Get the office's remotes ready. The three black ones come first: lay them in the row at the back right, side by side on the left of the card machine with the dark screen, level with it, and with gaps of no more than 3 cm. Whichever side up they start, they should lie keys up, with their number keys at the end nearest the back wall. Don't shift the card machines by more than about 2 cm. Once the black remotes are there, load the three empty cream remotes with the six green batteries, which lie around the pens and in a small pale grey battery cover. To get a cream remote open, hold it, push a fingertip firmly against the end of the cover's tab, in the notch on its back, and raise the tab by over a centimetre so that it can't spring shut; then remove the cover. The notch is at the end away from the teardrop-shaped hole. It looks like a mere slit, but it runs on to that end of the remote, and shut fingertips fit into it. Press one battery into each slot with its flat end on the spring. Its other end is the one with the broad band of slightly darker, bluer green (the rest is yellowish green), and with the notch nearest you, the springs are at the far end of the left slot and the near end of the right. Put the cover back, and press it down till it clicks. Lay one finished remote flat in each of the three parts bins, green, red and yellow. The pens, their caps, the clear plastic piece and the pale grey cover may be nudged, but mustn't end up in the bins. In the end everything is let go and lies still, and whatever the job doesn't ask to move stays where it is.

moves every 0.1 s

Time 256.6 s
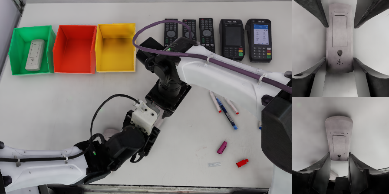C565 R505662314496600504581505441036 L496672303549557566580501440049

hold
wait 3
R511495501499498499500
R523490502497495498500
R539481512498494498500
R550472520499493499500
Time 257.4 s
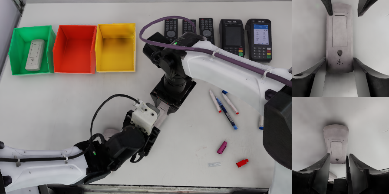C565 R511662318498600503581504441036 L496672303549557566580501440049

R558463527504489499500
R561456531509485500500
R565453518515476499500 L496490497499500503490
R569455507519469497500 L491480494497501506490
R572461490522462494512 L485476492496501508490
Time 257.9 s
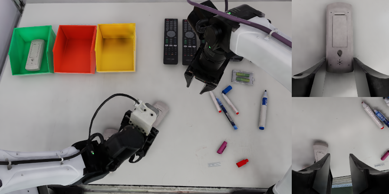C565 R535649328496599514589510454038 L492671302545561565580505440049

R574468481523458492512 L484473491496502506490
R572474480524457492519 L489458495498502500490
R570476483525456492511 L494443498499503495490
R567478486525460492516 L496424511502501488490
R562480487524464493509 L500409523506499481490
